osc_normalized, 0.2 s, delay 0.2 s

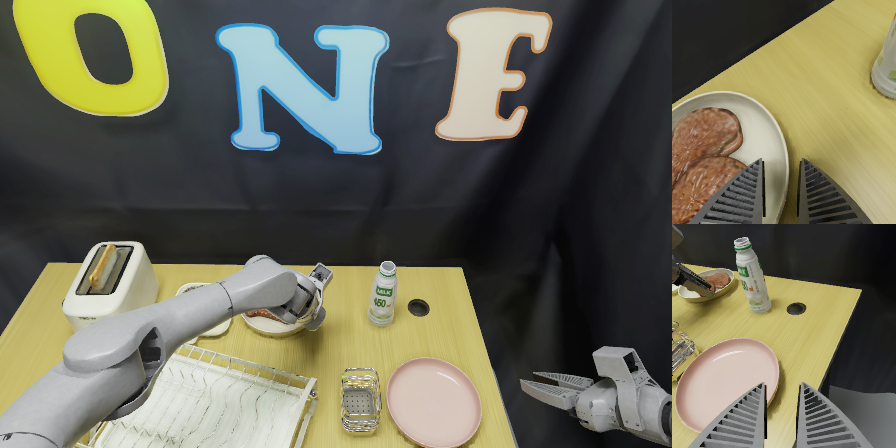R 447 -439 165, 60 44 -66, 49 -86 -13, 30. L 692 5 50, 52 -8 -85, -50 -84 -23, 32. Camera 0 -22 963, 75 -3 -66, -1 -100 3

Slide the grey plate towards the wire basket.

[0.000, 0.000, 0.000, 0.000, 0.000, 0.000, 0.47, 0.010, -0.003, -0.013, 0.000, 0.000, 0.000, 0.45]
